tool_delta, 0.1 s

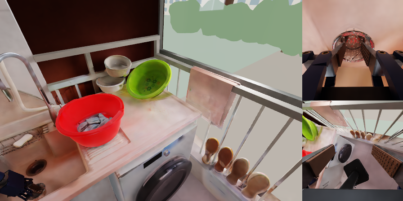R 504 251 231, -1 84 55, 79 35 -51, 75. L -577 790 321, 25 96 14, -58 3 81, 35. Base. Camera 868, 0 58 81, 100 1 0

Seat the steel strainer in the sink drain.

R500500500500500500500 L500507500499500497511 B500500500
